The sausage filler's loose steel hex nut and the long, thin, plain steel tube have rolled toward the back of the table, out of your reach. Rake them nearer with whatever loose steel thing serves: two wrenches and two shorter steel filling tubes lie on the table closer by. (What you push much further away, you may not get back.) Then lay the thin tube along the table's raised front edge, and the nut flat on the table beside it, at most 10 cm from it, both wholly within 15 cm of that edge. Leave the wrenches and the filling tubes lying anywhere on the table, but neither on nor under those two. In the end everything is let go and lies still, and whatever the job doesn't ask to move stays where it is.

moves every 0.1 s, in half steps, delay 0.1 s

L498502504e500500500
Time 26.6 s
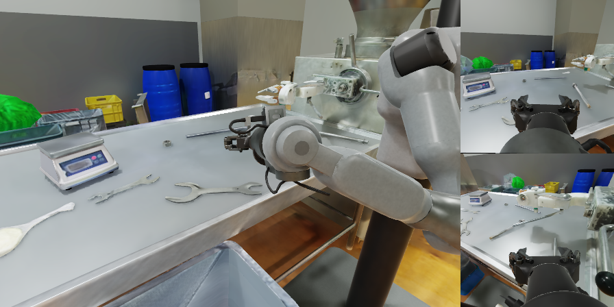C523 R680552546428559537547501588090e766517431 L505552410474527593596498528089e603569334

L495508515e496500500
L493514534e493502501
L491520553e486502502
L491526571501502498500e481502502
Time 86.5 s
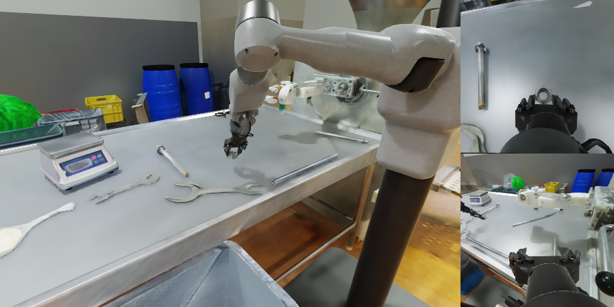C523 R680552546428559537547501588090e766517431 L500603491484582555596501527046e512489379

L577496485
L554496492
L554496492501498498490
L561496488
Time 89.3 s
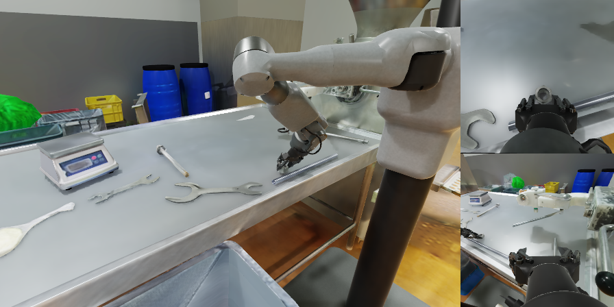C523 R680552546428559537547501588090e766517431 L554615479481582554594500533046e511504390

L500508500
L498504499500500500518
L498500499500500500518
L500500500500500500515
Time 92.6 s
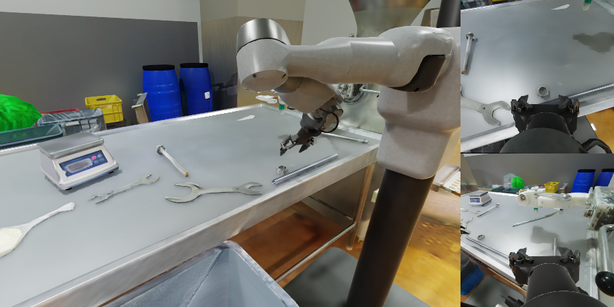C523 R680552546428559537547501588090e766517431 L558592468481582555595501533089e513498369

hold
hold
hold
hold
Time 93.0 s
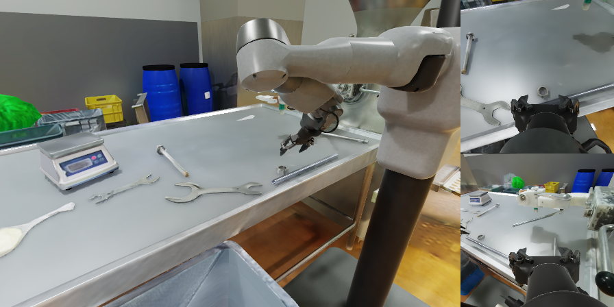C523 R680552546428559537547501588090e766517431 L558592468481582555595501533089e513498369

done
